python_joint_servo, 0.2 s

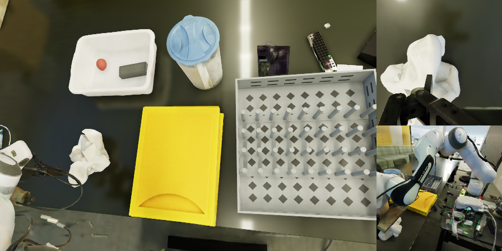R joints 14 52 38 -92 -40 130 68, 479 493 149, 1 0 -100, 0 100 0, 88. Camera 453 -195 906, 25 24 -94, 6 -97 -24
arm.servo_j([0.247, 0.909, 0.667, -1.605, -0.703, 2.269, 1.189])
arm.gripper.move(0.088)

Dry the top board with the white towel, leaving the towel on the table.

arm.servo_j([0.193, 0.870, 0.671, -1.699, -0.715, 2.315, 1.191])
arm.gripper.move(0.087)
